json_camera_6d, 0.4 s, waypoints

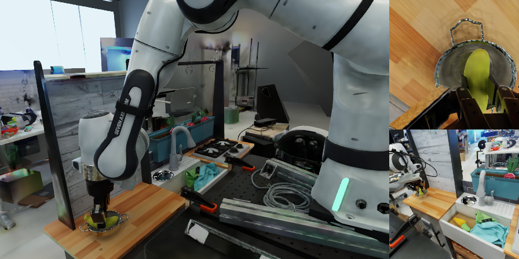R -283 282 713, -8 94 34, 18 35 -92, 25. Camera 509, 0 -96 -29
{"arm": {"position": [-0.283, 0.282, 0.713], "rotation": [0.980, 0.015, 0.198, 0.180, 0.349, -0.919], "gripper": 0.025}}

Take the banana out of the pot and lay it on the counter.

{"arm": {"position": [-0.253, 0.247, 0.642], "rotation": [0.968, -0.014, 0.250, 0.239, 0.341, -0.909], "gripper": 0.000}}
